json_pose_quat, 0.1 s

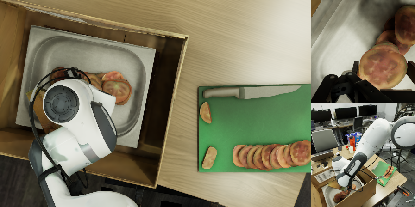R 517 314 100, -5 7 -100, 83 56 0, 72. Camera 670 83 1256, -13 4 -99, 15 -99 -6
{"arm": {"position": [0.517, 0.314, 0.100], "rotation": [0.039, -0.468, -0.883, -0.020], "gripper": 0.072}}

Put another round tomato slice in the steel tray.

{"arm": {"position": [0.529, 0.321, 0.063], "rotation": [0.018, -0.480, -0.877, -0.022], "gripper": 0.073}}
